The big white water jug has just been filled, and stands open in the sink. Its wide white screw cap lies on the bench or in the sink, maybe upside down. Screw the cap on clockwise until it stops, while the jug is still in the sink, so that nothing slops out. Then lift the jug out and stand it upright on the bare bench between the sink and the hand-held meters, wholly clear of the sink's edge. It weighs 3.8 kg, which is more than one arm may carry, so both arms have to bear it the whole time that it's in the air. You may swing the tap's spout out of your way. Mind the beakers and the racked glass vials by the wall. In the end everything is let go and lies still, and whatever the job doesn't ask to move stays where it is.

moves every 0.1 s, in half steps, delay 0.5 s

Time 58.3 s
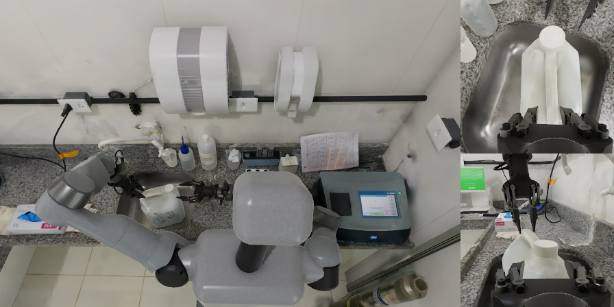C556 R434786398403520514514500599064e591778349 L396787393529595508527500404036e393654325

L504508499
L506510498
L506512498
L500500500
L500500500
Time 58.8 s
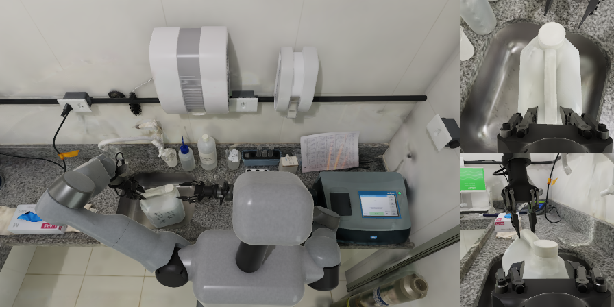C556 R434786398403520514514500599064e591778349 L396789393530595508528500404036e392655326

hold
hold
R485504503
R470508507
R465508506
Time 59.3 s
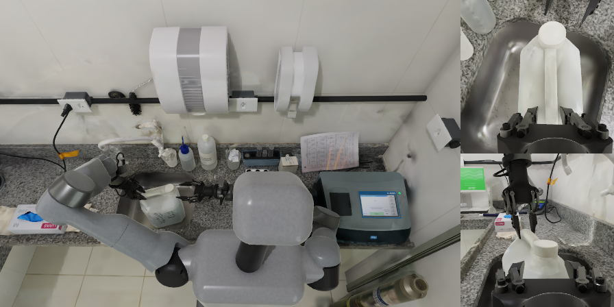C556 R434786398403520514514500599064e590778349 L396789393530595508528499404036e392656326

R469506505
R474506505
R484504502
R488502501e492492513
R490502503e493490515
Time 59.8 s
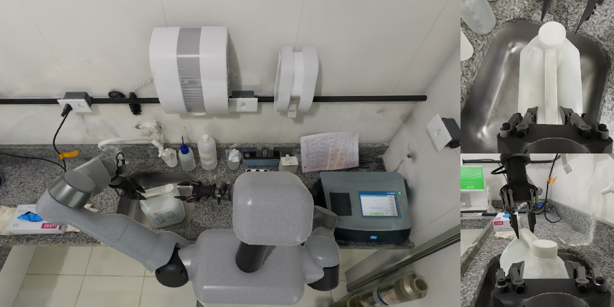C556 R430787399403520514514500599064e587778351 L396790393530595508528499404036e392656326

R488504504
R488502501
R488502501
R488502501
R490502503
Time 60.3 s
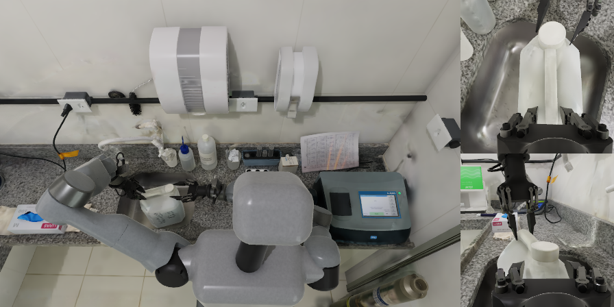C556 R426788400403520514514499599064e583778353 L396790393530595508528499404036e392656326

R496502501500500500460 L500500500500500500464
R497500500500500500460e502492509 L500500500500500500464
R500502500499500498460e503492508 L500502500501500502473
R500508497499498498460 L500504500501500502478
R500508497499500498460 L500504500500498500479
